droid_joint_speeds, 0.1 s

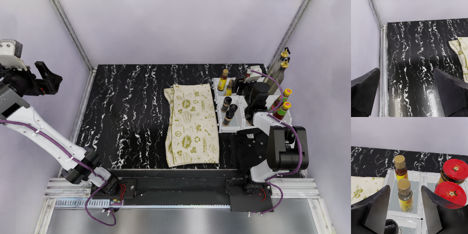R joints -1 87 43 38 -11 -1, 463 -284 206, 98 16 -8, 16 -99 0, 51. L joints 55 82 127 -78 57 28, 249 439 475, 95 -9 -30, -9 -100 1, 86. Camera -189 13 951, 51 1 -86, 0 -100 -1

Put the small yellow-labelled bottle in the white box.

[0.00, -0.01, 0.01, -0.01, 0.00, 0.00, 0.41, 0.00, 0.00, 0.00, 0.00, 0.00, 0.00, 0.00]
